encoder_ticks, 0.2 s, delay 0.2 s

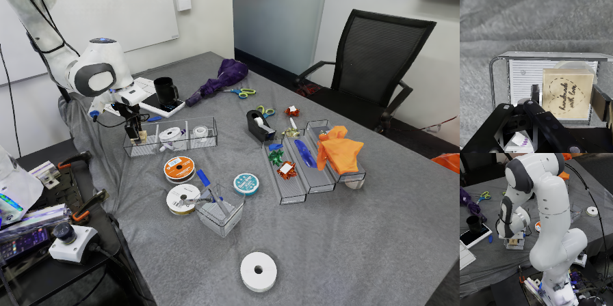R joints 7 17 3 -155 -9 173 45, 385 86 40, 0 0 -100, 46 89 1, 59. Camera 251 -713 606, 41 61 -68, 81 -59 -4
2131,2244,2082,284,1948,4011,2557,59

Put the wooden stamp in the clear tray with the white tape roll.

2093,2105,2135,259,2007,3896,2512,71
